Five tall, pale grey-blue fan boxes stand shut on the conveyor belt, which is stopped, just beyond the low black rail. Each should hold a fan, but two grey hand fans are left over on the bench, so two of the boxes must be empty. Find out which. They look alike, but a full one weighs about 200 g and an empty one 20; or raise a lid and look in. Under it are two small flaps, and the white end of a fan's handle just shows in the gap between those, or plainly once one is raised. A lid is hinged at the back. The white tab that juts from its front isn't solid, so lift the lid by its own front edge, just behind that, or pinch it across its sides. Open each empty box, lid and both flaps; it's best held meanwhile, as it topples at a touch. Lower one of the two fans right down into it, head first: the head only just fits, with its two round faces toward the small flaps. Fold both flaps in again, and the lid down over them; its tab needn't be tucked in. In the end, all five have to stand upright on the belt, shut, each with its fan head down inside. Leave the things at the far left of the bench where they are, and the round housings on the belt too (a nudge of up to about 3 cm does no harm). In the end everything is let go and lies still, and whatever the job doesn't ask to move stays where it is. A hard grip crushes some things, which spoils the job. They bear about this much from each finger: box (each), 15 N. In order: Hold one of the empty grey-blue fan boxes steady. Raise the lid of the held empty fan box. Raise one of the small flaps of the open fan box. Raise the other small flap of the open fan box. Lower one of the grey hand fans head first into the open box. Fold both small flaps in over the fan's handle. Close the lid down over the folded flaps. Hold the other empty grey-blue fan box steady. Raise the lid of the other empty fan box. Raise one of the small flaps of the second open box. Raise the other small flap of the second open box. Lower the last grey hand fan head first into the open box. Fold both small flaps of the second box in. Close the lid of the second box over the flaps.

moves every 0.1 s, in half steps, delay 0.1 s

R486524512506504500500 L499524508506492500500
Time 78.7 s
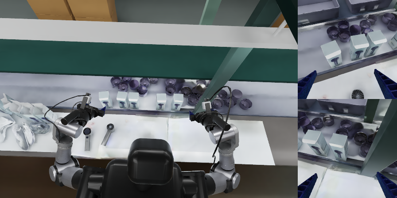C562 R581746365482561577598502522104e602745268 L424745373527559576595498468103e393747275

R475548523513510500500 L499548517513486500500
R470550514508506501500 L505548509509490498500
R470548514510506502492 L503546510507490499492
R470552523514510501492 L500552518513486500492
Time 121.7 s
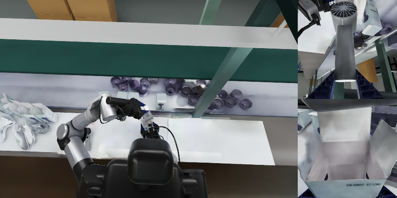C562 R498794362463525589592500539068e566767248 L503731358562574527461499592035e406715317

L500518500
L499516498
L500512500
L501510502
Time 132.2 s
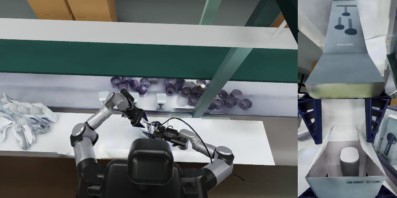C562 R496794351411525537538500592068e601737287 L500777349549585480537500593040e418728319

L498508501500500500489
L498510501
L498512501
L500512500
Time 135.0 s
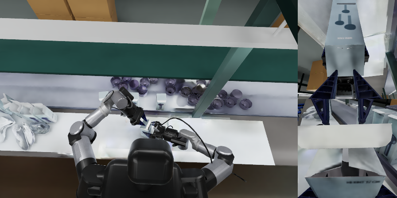C562 R496794351411525537538500592068e601737287 L500773349550585480538500593029e417724320

L507516496
L506512498
L506510498
L503510497
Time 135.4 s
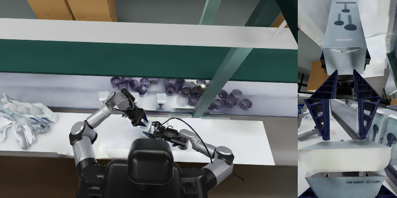C562 R496794351411525537538500592068e601737287 L501775348549585480538500593029e417725320

L503510497
L506512498
L504508499
hold
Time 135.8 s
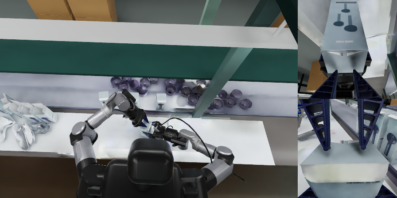C562 R496794351411525537538500592068e601737287 L502777348549585480538500593029e418726320

hold
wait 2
L500504500
L502508499
L502508499
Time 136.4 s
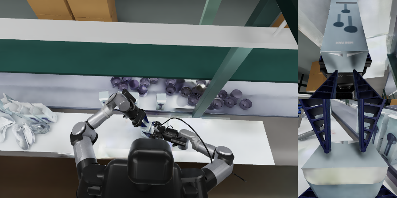C562 R496794351411525537538500592068e601737287 L502778348549585480537500593029e418726320

L502508499
L502508499
L502508499
L502508499
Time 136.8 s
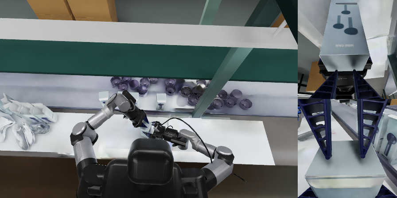C562 R496794351411525537538500592068e601737287 L503779348549585480537500593029e418727319

L502508499
L500500500
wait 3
L486472502
L473446505
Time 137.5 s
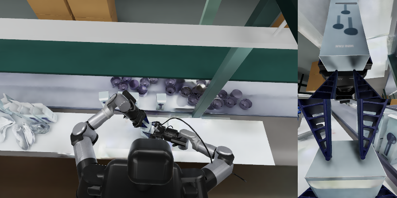C562 R496794351411526537538500592068e601737287 L502778348549585480538500593029e418726319

L476444509
L466456510502494499517
L449462511501490502517
L438462513501488502511
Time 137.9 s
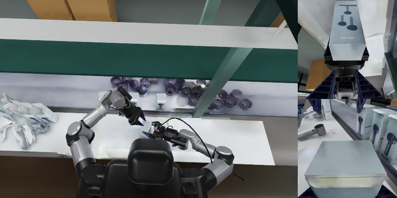C562 R496794351411525537538500592068e601736287 L493768350549585482534500594044e412721318

R503476500 L439466512501488502524
R505452503500502500500 L435472513501486502523
R505436506 L433474514501484502513
R503458503 L460484508501490502500
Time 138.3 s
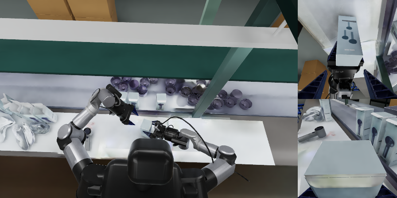C562 R496787351411526538539501592068e604733286 L480762353550586488524500597068e403717315

R525474518502516499500 L463484505500492503515
R553482532502532499500 L450478508500490503515
R541484523500524500500 L458482509501490502509
R543492524498524501500 L487492503513518497500
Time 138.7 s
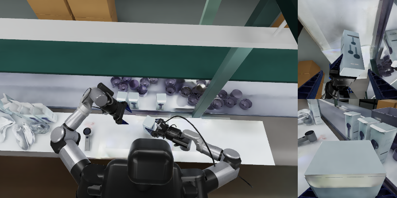C562 R503783355417526550551500586068e607732281 L472759355549587491518500598082e398715312

R558496535500532500500 L502498499525544495500
R545500525500524500500 L501498502517530496500
R541496523501522502500 L501496502525542495500
R555496535501530502500 L500496500539570491500
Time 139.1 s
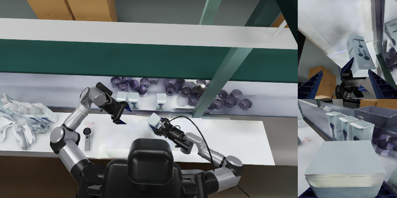C562 R512782361427526564566500575068e608736273 L472759354549587491546483587082e399715312

R543500524500524500500 L503496500526548494500
R542498525500524500500 L503496503527546495500
R554498533500532500500 L501498502540568492500e502490506
R545498525500524500500 L501496502526546494500e500486503
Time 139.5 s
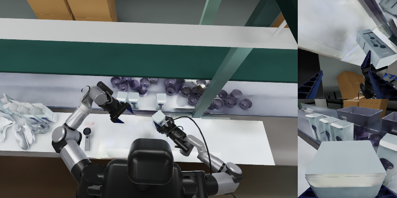C562 R522783367442526577580500560068e606742266 L472759354549586491577462551082e400715313

R543496524501524502500 L498498501527546495500
R557498533502532499500 L501498502540570492500
R543500524500524500500 L503498500527548495500
R543496524500522500500 L503496500527546495500
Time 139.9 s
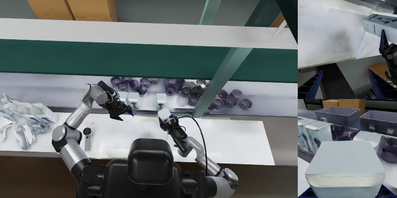C562 R531783372456526586589500545068e601748260 L472759354549587491587452513082e400714314

R558498532500532500500 L501496502540570492500
R543498524500524500500e465534480 L504496499526548494500e498486501
R543498524501524502500e459534482 L503496500526546494500e496484501
R561498532501532502500 L498498501539568493500
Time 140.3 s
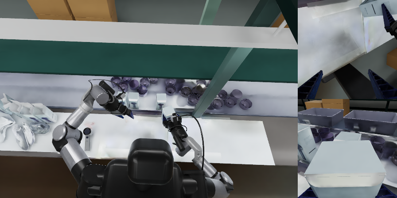C562 R540782377472526593596500529068e595754257 L472759354549586491580451466082e401714314

R546500524500524500500 L502498499527548495500
R545502525500524500500 L503496500527548495500
R558500535502532499500 L501498502540568492500
R546498527502524499500 L502498499528548492500
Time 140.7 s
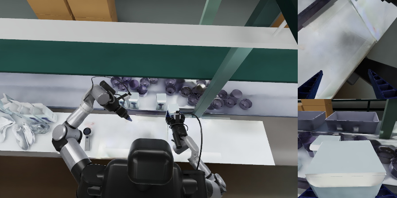C562 R550783383492526596600500508068e588759258 L471759355549587491553462424082e401713314

R534498537500516500500 L503498497522540495500
R541500555499518498500 L503498500529552494500e493488498
R544496562502522499500 L503498500532554494500e492488496
R528496565500514500500e470506554 L500498500527544495500
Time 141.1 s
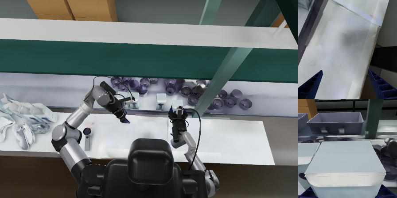C562 R557782392505525597600500495068e581761264 L472759355549587491522478405082e400713314

R514500564 L502498499522538495500
R512496561 L500498500517530496500
R509498548 L500498500514524498500
R507498530 L502498499509516498500
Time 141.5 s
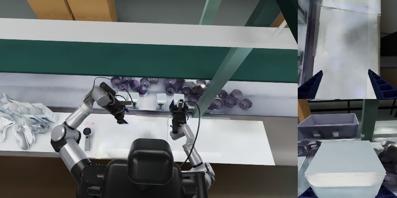C562 R559782404506526596600500493068e578761274 L472759355549587491499490400082e400713313

R505504522 L502498499507512499500
R504510520 L502498499507512499500e495490497
R504510520 L502498499506512498500e493488498
R505508519 L500498500506510498500
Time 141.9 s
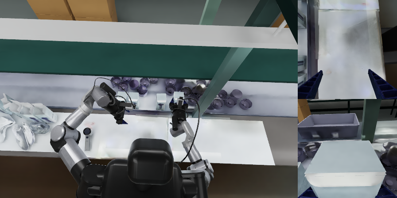C562 R559784408506526596600500493068e577760277 L472759354549587490490495401082e399712313

R504506515 L500498500506508498500
R505502512 L500498500504506499500
R503502510 L501498502504506499500
R503502510 L501498502504506499500
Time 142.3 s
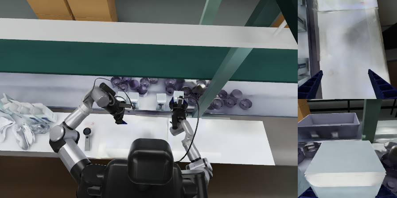C562 R560786410506526596600500493068e575760279 L472759354549587491485498401082e399711313

R503504510 L503498500504506499500
R505502509 L502498499503506500500
R505500506
R504496505
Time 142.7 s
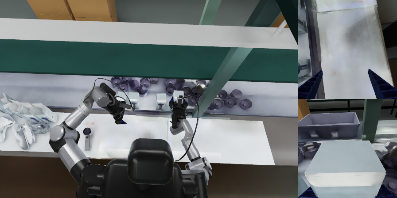C562 R560787411506526596600500493068e575760280 L472759354549587491482499402082e398712313

R504496502
R504496502
R503498500
R503498500
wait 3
R501520502 L496508511505486493500
R501542502 L490516519510474487500
R500554497 L481526521510468487500
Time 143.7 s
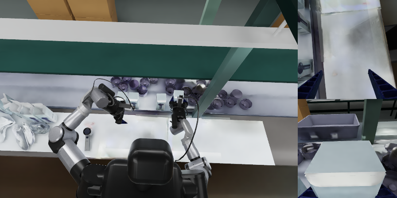C562 R560789412506525597600500493068e573760280 L471760357553585499491504400082e395713309

R502548496 L483526520510468487500
R502534499 L484526518508468485500
R502526499 L484526518508468485500
R500514497500500500516 L483526520510468487500
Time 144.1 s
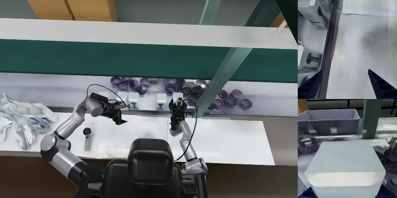C562 R560796411507526596600500493068e570762280 L469764361560579516512510401082e388715300

R499506498500500500516 L483524520511468485500
R500506497500502500510 L484524518510468484500e478526448
R499506496 L483526517508468485500e483528452
R497506469e523502478 L486524517508470485500
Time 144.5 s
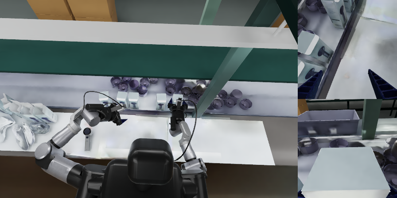C562 R560796411507525597600500493083e570762278 L465769368561569539540516410082e382720289

R496504443e534506453 L486524517508470485500
R492502428 L487522516508472485500
R490498425 L489520512508476488500
R494498434 L492516509505480491500
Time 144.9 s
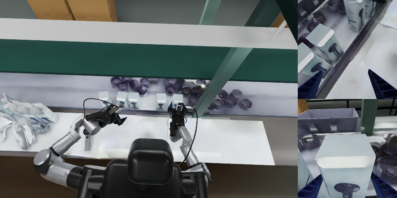C562 R560796399507525597600500492083e573764269 L461773372557560556558518421082e381726282

R472498445498498501500 L492518512505478488500
R453496450499496498500 L490518516510474487500
R455496465 L491518508505480491500
R448498481498496501500 L494514508504482489500
